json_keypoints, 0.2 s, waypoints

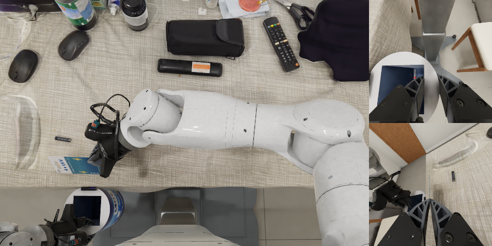R 184 210 86, -32 70 -64, 88 -3 -48, 1. L 0 238 -25, -1 -42 -91, -100 1 0, 27. Camera 153 0 849, 16 -2 -99, 0 -100 2
{"right": {"points": [222.2, 126.8, 163.1, 174.3, 210.6, 91.1, 192.7, 209.9, 81.1]}, "left": {"points": [0.2, 289.2, 83.3, -23.8, 238.6, -25.4, 22.9, 238.3, -25.5]}}

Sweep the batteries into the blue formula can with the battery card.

{"right": {"points": [247.3, 141.5, 165.8, 203.3, 226.3, 92.5, 221.1, 225.3, 83.4]}, "left": {"points": [0.3, 289.2, 83.2, -10.5, 238.5, -25.5, 9.5, 238.4, -25.6]}}
